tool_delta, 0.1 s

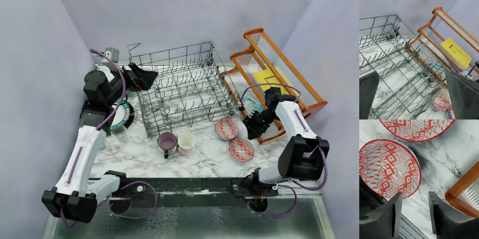R 340 831 393, -37 93 5, 61 20 77, 37. L -118 535 496, 54 -2 84, 73 -49 -48, 90. Camera 948, 1 87 49, 100 -1 0

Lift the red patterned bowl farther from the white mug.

R496502503501498499499 L500500500
